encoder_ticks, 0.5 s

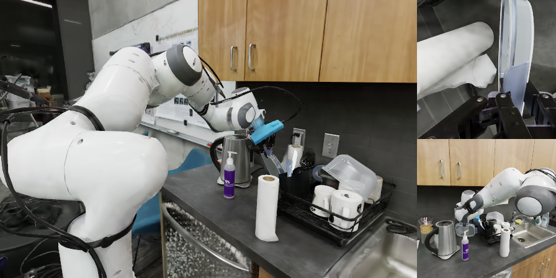R joints 42 54 -35 -79 19 151 -50, 820 200 180, 50 -12 -86, -74 45 -49, 21. Camera -104 -398 517, 66 71 -24, 73 -68 0
2525,2658,1654,1154,2267,3768,1474,21

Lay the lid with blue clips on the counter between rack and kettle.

2445,2608,1768,1104,2277,3741,1295,0
